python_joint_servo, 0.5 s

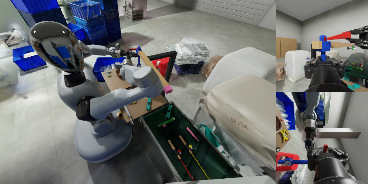R joints -123 -71 90 119 32 -21 31, 445 246 811, 49 87 0, -1 0 100, 18. L joints 136 5 -85 -98 -94 -20 42, 544 241 732, 59 -80 9, -80 -59 0, 20. Camera 75 -585 1304, 32 57 -76, 87 -49 0
right.servo_j([-2.142, -1.232, 1.576, 2.072, 0.562, -0.371, 0.540])
right.gripper.move(0.018)
left.servo_j([2.366, 0.093, -1.488, -1.714, -1.635, -0.343, 0.725])
left.gripper.move(0.020)

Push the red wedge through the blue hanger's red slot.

right.servo_j([-2.144, -1.232, 1.569, 2.061, 0.555, -0.367, 0.540])
right.gripper.move(0.000)
left.gripper.move(0.000)
